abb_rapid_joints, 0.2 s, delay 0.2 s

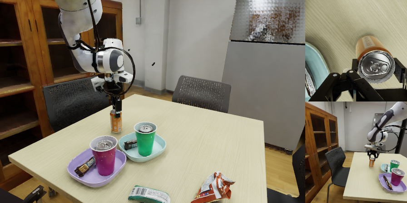R joints 5 43 6 -95 -7 138 58, 672 129 100, 1 0 -100, 71 71 1, 58. Camera -14 -329 481, 87 34 -36, 38 -93 2
MoveAbsJ [5.3,43.5,6.1,-94.8,-7.0,137.7,58.2], vmax, fine, tool0;
g_MoveTo 57.6;

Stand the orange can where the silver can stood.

MoveAbsJ [5.4,43.8,6.1,-94.2,-7.0,137.0,58.2], vmax, fine, tool0;
g_MoveTo 74.3;
